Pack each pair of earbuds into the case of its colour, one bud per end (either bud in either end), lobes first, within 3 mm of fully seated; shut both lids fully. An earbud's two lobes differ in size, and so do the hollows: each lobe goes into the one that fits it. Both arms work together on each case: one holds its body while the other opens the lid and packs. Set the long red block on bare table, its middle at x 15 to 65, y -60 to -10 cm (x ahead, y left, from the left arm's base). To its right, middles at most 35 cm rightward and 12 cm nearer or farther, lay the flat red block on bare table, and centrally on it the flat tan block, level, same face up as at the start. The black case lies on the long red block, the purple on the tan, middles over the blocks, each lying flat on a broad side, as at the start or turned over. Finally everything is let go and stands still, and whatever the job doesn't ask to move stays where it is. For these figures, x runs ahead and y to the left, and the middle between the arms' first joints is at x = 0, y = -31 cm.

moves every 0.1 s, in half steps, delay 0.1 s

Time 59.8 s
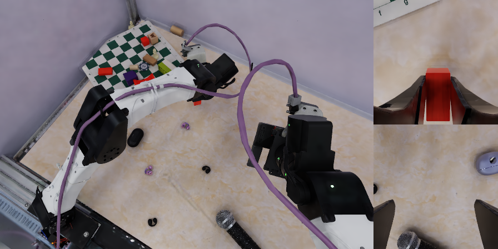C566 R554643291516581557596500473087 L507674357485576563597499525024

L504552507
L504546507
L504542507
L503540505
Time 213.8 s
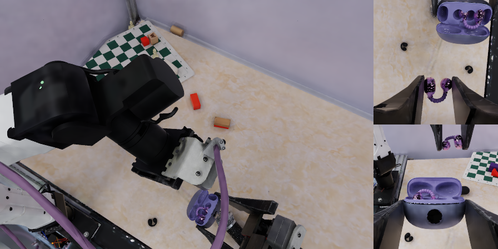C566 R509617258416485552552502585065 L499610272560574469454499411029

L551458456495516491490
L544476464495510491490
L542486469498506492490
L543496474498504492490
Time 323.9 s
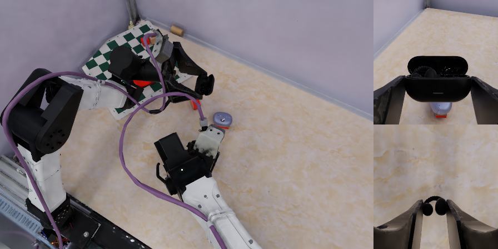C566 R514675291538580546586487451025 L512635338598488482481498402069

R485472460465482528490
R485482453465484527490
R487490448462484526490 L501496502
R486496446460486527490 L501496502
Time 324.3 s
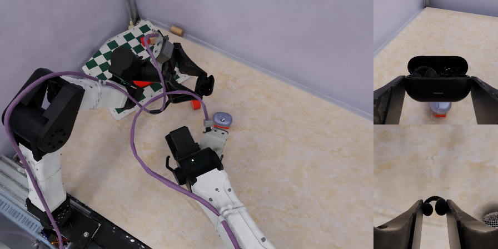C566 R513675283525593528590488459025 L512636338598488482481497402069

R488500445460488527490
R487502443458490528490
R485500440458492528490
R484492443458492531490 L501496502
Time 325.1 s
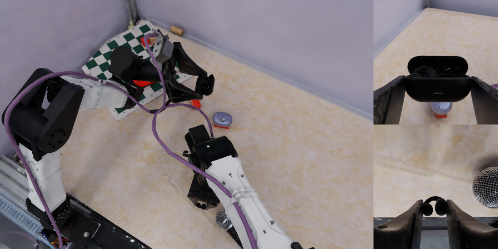C566 R511677265500599485594494466025 L512635339598488482481498402069

R487524484490496515490
R491526491496496509490
R495530498501496506490
R497530502503496505490
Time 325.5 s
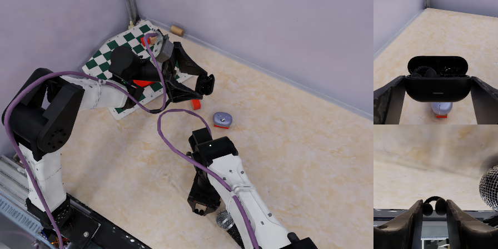C566 R510680262494597477594497466025 L512635339598488482481498402069

R497526506505496504490
R497524511506496503490
R497524511506498503490
R499526510506498503490
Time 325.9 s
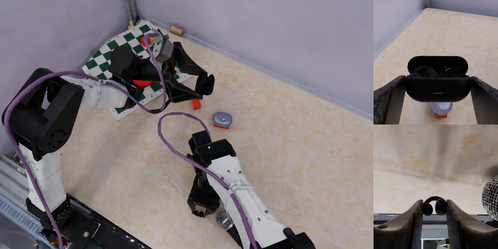C566 R510683261494597476594497466025 L512635339598488481481498402069

R499524510506498503490
R497518511506498503490
R497514511506498503490
R499510510506498503490
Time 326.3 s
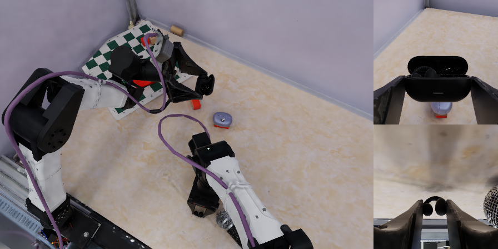C566 R510685261494597476594497466025 L512635339598488481481498402069

R499508510506498503490
R499508507506498503490
R499506507506498503490
R499504507505498502490
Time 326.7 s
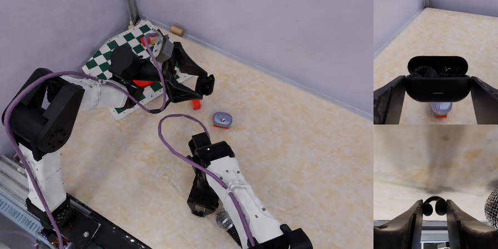C566 R510686261493597476594498466025 L512635339598488481481498402069

R498498508505498502490
R498498508
R498498508
R499498507
R498496505
R498496505
R498496505
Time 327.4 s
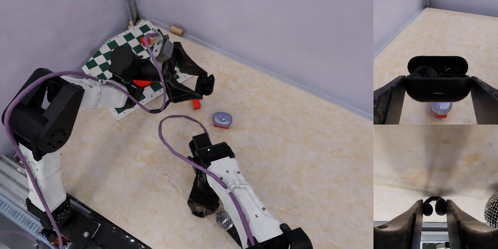C566 R510686261493597476594499467025 L512635339598488481481498402069

R500496504
R498496505
R498496505
R498496505
R498496505
R498496505
R497496504
R497498504
R499498503
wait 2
R503498496
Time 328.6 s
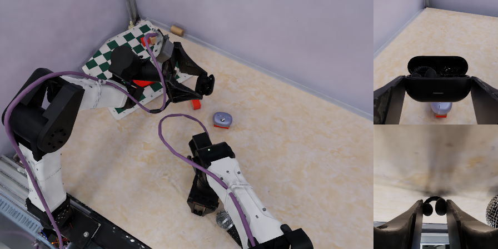C566 R509686262492597478594500467025 L512635339598488481481498402069

R503498496497500499524
R502498495497500499524
R502498495497500499522
R502498495
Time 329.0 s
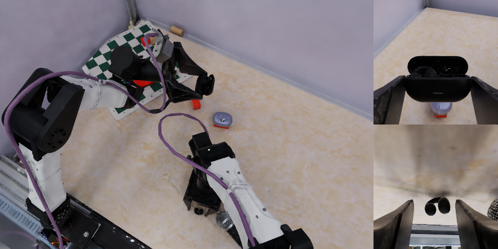C566 R509686263492597479594501467047 L512635339598488481481498402069

R502498495
R502498495
R502498495
R502498495
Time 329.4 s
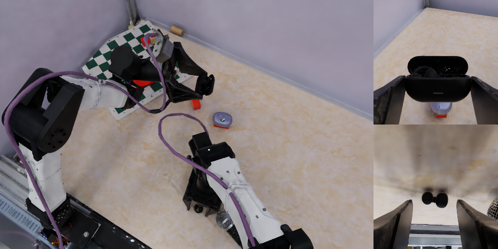C566 R509686263492597479594501467048 L512635339598488481481498402069

R503498496
hold
hold
hold
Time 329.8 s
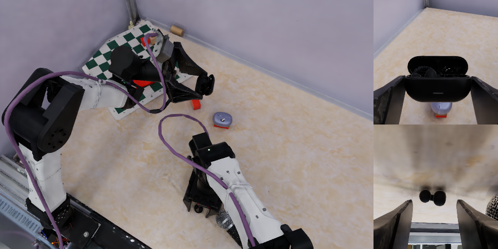C566 R509686262492597478594500467048 L512635339598488481481498402069

hold
R499480503
R499458503
R499430510504498500500
R501410513510496497500
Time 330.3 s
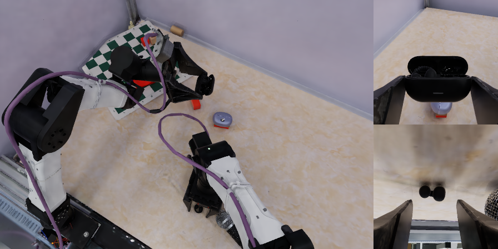C566 R509684262492597477594499467048 L512635339598488481481498402069

R501418511510496497500
R502440512520492491495
R498468513528488484495
R492486518539486480500
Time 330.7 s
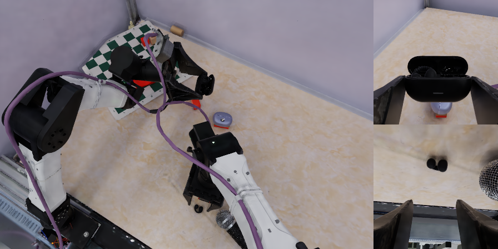C566 R510673265493599484595501468046 L512635339598488481481498402069

R487496526546484479500
R486498536553488480500
R486496549558490481500
R485492554561494482500
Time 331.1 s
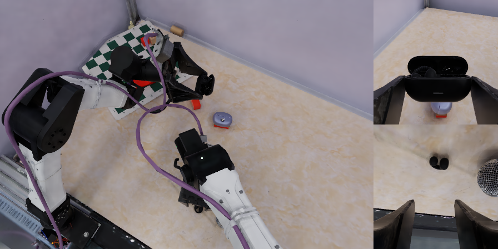C566 R508670265503600501597498477044 L512635339598488481481498402069

R482486558563496485500
R479482557564500487500
R478480556567502488500
R480480550560504489500 L520500478500506500490
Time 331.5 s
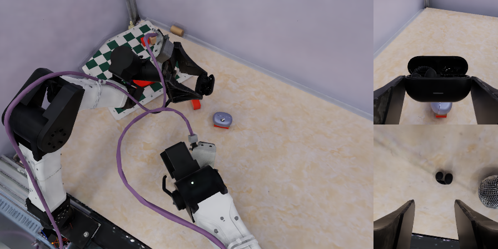C566 R506669269509596525598496482044 L512635339598488481481498402069

R480482546557506491500 L541500454502512499490
R483482544553506493500 L560500435500518500490
R489488538543508494500 L555500442500516500490
R490486531542508497500 L554500440503516501490
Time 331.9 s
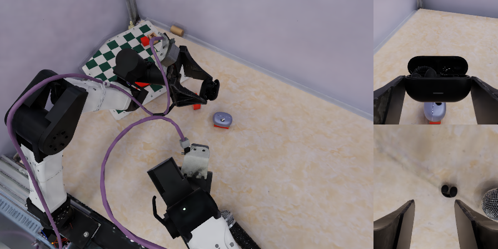C566 R504667272513588545598494483044 L517635333596488476475498403069

R489484529544510496500 L549502445503514501490
R488486520545508495500 L553504436502516499490
R487484521540508498500 L544502448502514499490
R490486519543510499500 L548502439500516500490
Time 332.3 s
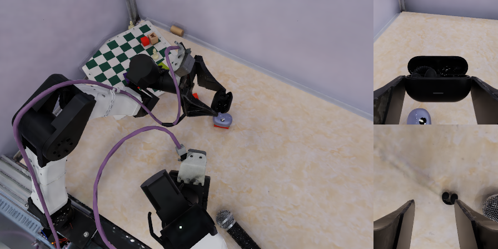C566 R503666272516581556598493482044 L524635324594489467467498406069

R495488516543512499500 L546502438500514500490
R498492508546512497500 L550500429502516499490
R495488512540510498500 L540500441502512499490
R498488508543512499500 L542500435502514499490
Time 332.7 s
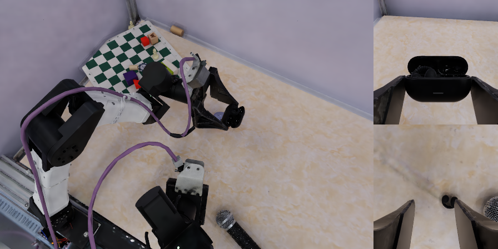C566 R503667270519573566598492481044 L531635314590489458458498409069

R502488503546514500500 L540500436502514499490
R509494491547514499500 L546500426502516499490
R505490497541512500500 L538502440500512500490
R508486498543514503500 L535504432500512500490
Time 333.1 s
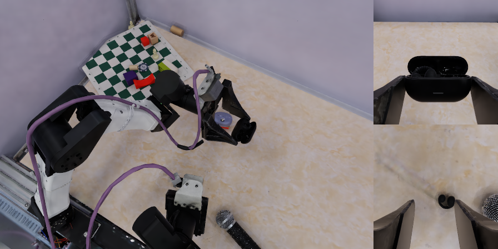C566 R504669267523563575597490479044 L537635303586489450450498414069

R513484495546516504500 L532504434500512500490
R518488483546516504500 L534502430499512498490
R515488485541514504500 L532500439499510498490
R511496496538514506500 L523500460501506497490
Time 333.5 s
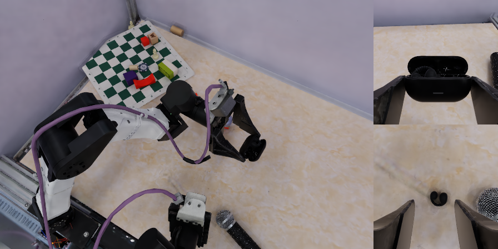C566 R507670263525552582597491476044 L541636293581489443442498418069

R508504502533514507500 L515498485
R508512502529512507500 L510498501
R505516502524510505500 L509498504
R504520500519510505500 L507500505
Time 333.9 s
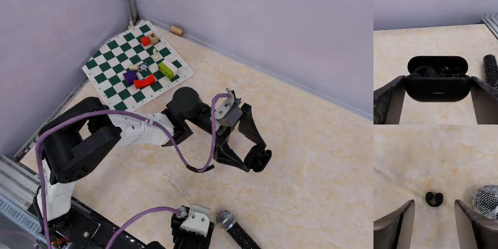C566 R508671261527543586596495472044 L542635288579489440439498421069

R503522498515508503500 L507500505
R503522498515508503500 L506498503
R505522497515508503500 L504498503
R507522496514508501500
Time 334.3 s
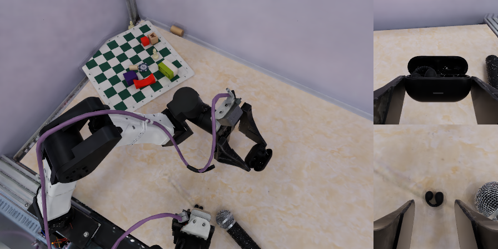C566 R508673261528540587596496471044 L543636289580489441441499420069

R507516496513508502500
R506510499511508503500
R504508500511506503500
R504508500510506501500
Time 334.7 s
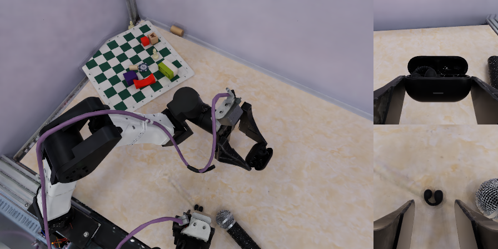C566 R509675261528538588595497470044 L543636289581489442441499419069

R506508499507506501500
R507508496506506499500
R505508497506504499500
R503504498505504502500
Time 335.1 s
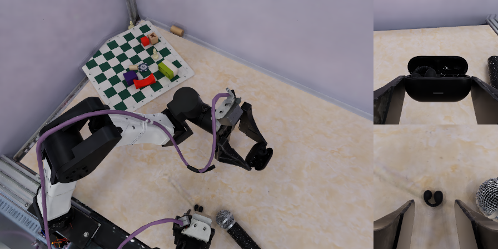C566 R509675261530537588595498469044 L543636289581489442441499419069

hold
R499496503
hold
hold
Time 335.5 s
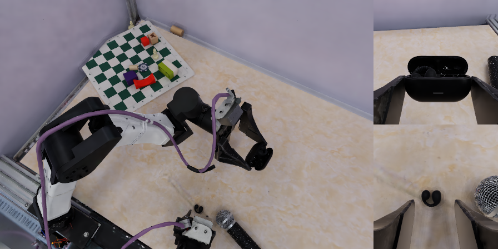C566 R509676261531535589595499467044 L543636289581489442441499419069

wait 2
R502512512499502498500
R504522523
R506526527499504498500
R505524529
R500516530501504502500
